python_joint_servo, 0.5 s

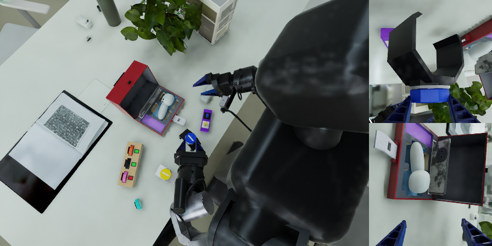R joints -3 -73 53 -144 27 40 -99, 304 -134 172, 68 48 -55, 55 16 82, 64. L joints 25 43 -23 -138 50 38 -50, 216 59 134, 43 -67 -61, 86 51 4, 43. Camera 154 190 918, 15 -22 -96, -83 -56 0
right.servo_j([-0.059, -1.271, 0.929, -2.505, 0.463, 0.696, -1.724])
right.gripper.move(0.064)
left.servo_j([0.432, 0.747, -0.398, -2.414, 0.875, 0.659, -0.873])
left.gripper.move(0.043)

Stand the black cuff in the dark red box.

right.servo_j([-0.836, -1.490, 1.060, -2.286, -0.964, 0.691, -2.257])
left.servo_j([-0.410, 0.802, -0.577, -1.940, 1.645, 0.929, -0.101])
left.gripper.move(0.000)
